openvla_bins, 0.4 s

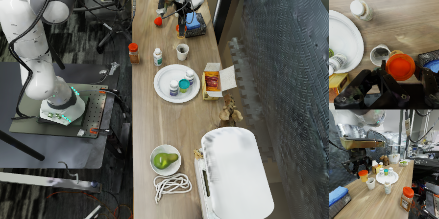R 80 -371 1069, 3 48 88, 7 -88 48, 51. Camera 931, 0 -45 -89

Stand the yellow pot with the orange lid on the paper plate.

130 160 111 128 140 152 30
